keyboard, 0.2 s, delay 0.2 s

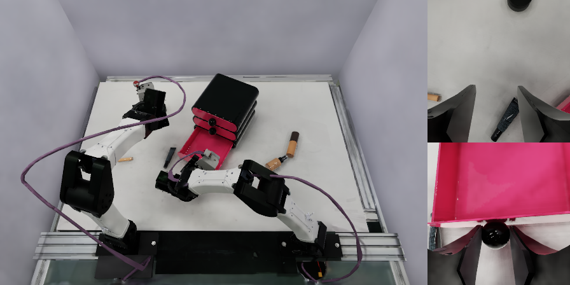R -80 917 444, 24 45 86, 79 42 -44, 29. L -239 818 579, -24 69 68, 94 1 33, 51. Camera 959, -1 86 51, 100 2 0

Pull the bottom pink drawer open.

R> r1 x29
